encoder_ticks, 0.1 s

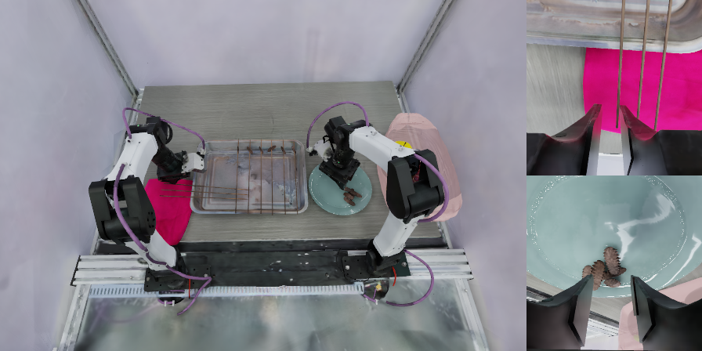R joints 15 102 71 -59 1 -33, 277 -251 56, -1 -2 -100, 75 -66 1, 41. L joints 3 97 74 -67 14 93, 304 317 93, 2 -24 -97, -100 0 -1, 17. Camera -154 37 941, 47 -1 -88, -5 -100 -1
2222,3206,2851,1371,2059,1671,41,2084,3153,2894,1284,2205,3106,17

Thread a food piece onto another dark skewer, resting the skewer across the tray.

2222,3206,2851,1371,2059,1671,40,2092,3155,2909,1244,2225,3137,18
